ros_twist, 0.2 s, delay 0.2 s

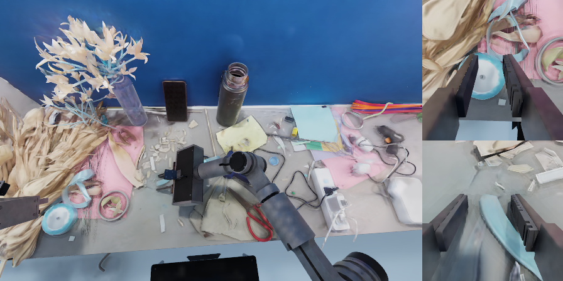R 452 142 15, 5 71 -70, 100 -6 0, 38. L 391 411 138, 29 1 -96, 2 -100 -1, 21. Camera 306 22 622, 43 -8 -90, -7 -100 6

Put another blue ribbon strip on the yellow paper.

right_twist: {linear: {x: 0.004, y: 0.005, z: 0.010}, angular: {x: 0.02, y: 0.01, z: -0.01}}
right_gripper: {position: 0.000}
left_twist: {linear: {x: 0.000, y: 0.000, z: 0.000}, angular: {x: 0.00, y: 0.00, z: 0.00}}
left_gripper: {position: 0.020}
